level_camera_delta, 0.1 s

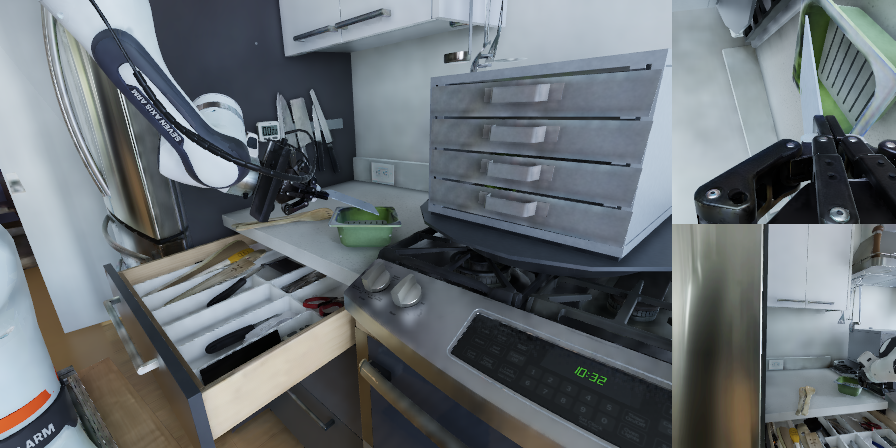R -46 203 781, 81 40 44, -41 91 -6, 4. Camera 339, -2 33 94, 100 7 0

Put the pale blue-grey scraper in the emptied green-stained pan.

R507525513502499501497
